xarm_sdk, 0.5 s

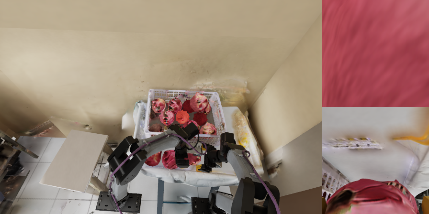R 217 -167 75, 19 56 -81, -98 14 -13, 84. L 219 -83 87, -3 -27 -96, -100 -2 4, 88. Camera -93 40 885, 62 2 -78, 5 -100 2
right.set_servo_cartesian([216.6, -167.2, 74.9, -170.7, 35.2, -92.8])
right.set_gripper_position(764)
left.set_servo_cartesian([218.8, -83.3, 87.1, 177.7, -15.7, -88.0])
left.set_gripper_position(800)

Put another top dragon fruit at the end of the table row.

right.set_servo_cartesian([217.1, -161.2, 47.7, -173.0, 36.1, -95.0])
right.set_gripper_position(739)
left.set_servo_cartesian([214.9, -97.3, 67.2, 176.6, -18.7, -90.2])
left.set_gripper_position(747)
